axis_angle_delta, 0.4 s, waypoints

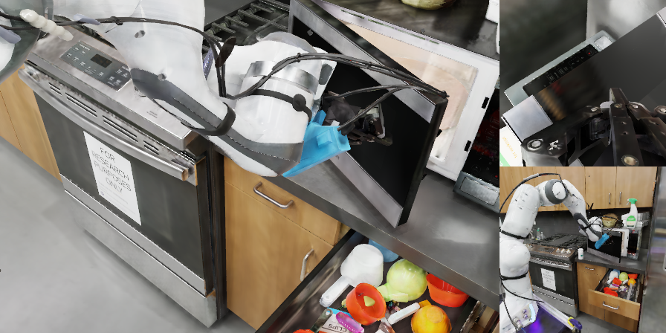R 767 -161 216, 74 -47 -48, -8 65 -76, 0. Camera 127 -497 746, 52 54 -66, 73 -68 2

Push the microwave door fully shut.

position: 7.6 -2.0 -0.6; rotation: -0.52 -0.65 0.55 0.6; gripper: 0.1
